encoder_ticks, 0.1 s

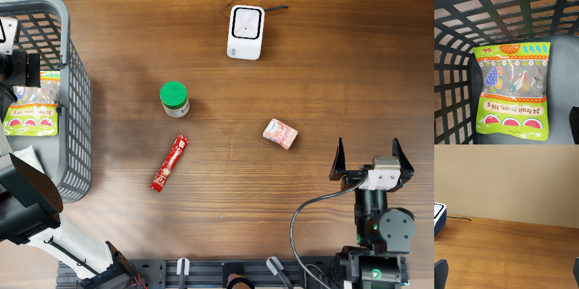R joints -4 0 0 0 0 -9, 244 -272 200, 100 -8 1, -8 -98 17, 101. L joints 26 111 106 -58 -3 28, 423 470 199, 38 24 -90, 0 -97 -25, 99. Camera 30 29 904, 30 0 -95, -2 -100 -1
1998,2052,2053,2050,2046,1943,101,2349,3317,3252,1383,2011,2372,99

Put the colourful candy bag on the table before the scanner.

1998,2052,2053,2050,2046,1943,101,2347,3366,3223,1414,1992,2402,100
